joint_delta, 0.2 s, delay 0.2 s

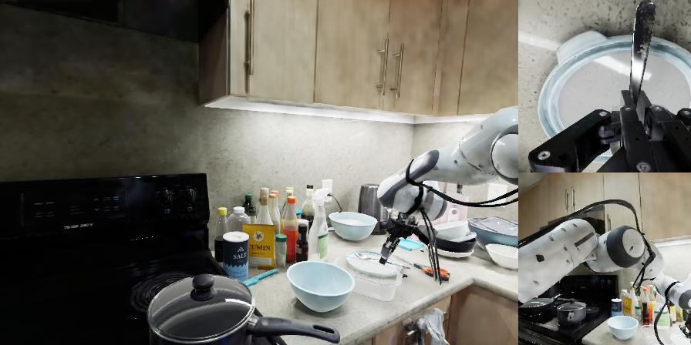R joints -21 54 -7 -73 29 136 -63, 727 -321 33, 27 12 -95, -34 94 2, 9. Camera 158 498 451, 88 -46 -12, -47 -88 2

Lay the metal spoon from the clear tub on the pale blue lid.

R499511502503505518496518
